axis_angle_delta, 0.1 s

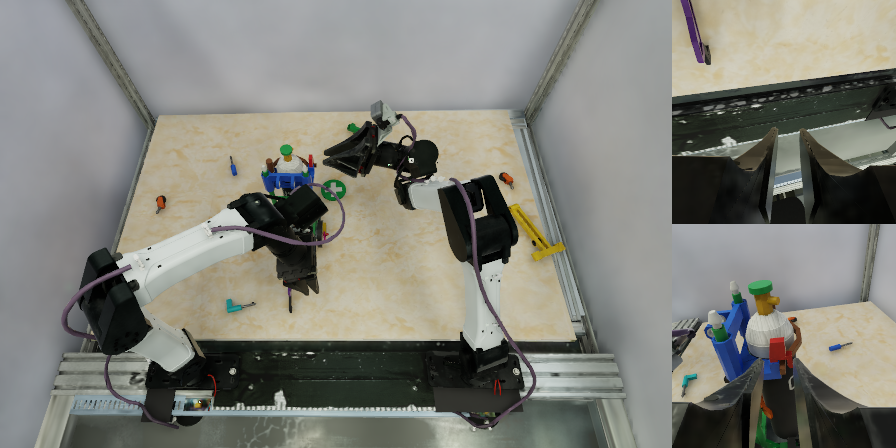R 414 -1 241, 8 96 26, 99 -5 -13, 24. L 147 39 142, -1 -27 -96, 7 -96 27, 19. Camera -158 -46 946, 49 4 -87, 1 -100 -4

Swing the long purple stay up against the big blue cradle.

right position: 0.0 0.0 0.0; rotation: -0.49 -0.23 0.84 0.1; gripper: 2.2
left position: 0.4 2.4 -3.7; rotation: 0.96 -0.11 -0.25 7.6; gripper: 1.9
